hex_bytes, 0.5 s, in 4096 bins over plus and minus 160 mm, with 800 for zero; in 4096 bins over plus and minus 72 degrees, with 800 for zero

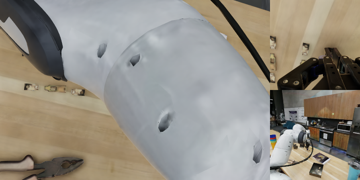R -20 678 381, 1 100 -4, -18 4 98, 11. Camera 695, 25 92 29, 96 -26 0

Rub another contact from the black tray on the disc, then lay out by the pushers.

7FE8018467FE7FC7FFFFF
